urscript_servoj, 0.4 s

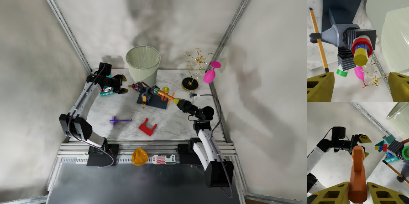R joints 1 42 19 40 -60 64, 225 -156 306, 48 87 14, 61 -22 -76, 18. L joints -10 88 86 -53 27 -113, 364 152 264, 42 -56 -72, 91 18 38, 60. Camera -172 -11 952, 51 -2 -86, 0 -100 2
servoj([0.0239, 0.7256, 0.3250, 0.6924, -1.0520, 1.1199]) # right
rq_move(207) # right
servoj([-0.1706, 1.5303, 1.5092, -0.9274, 0.4796, -1.9740]) # left
rq_move(92) # left

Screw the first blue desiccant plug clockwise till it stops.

rq_move(255) # right
servoj([-0.2083, 1.5481, 1.4387, -0.8030, 0.4435, -2.0058]) # left
rq_move(91) # left
